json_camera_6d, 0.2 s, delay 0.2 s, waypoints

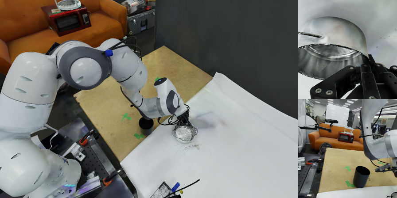R 231 146 875, 52 67 53, 42 -74 53, 6. Camera 848, 0 -58 -82
{"arm": {"position": [0.231, 0.146, 0.875], "rotation": [-0.746, 0.051, 0.664, 0.417, -0.742, 0.525], "gripper": 0.006}}

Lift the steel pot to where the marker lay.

{"arm": {"position": [0.211, 0.098, 0.824], "rotation": [-0.818, -0.002, 0.576, 0.384, -0.748, 0.542], "gripper": 0.000}}
